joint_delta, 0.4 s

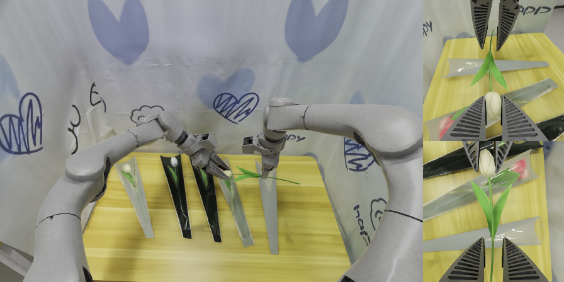R joints 54 -29 -136 -93 61 -48 43, 577 -188 150, 15 -4 -99, 98 -14 15, 34. L joints -16 28 102 -58 -52 4 -64, 589 -38 127, -8 -69 -72, -99 13 -2, 29. Camera -51 -7 937, 71 3 -70, 4 -100 -1

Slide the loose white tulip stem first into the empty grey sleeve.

R513500521507549444490509 L452562516421507545498496
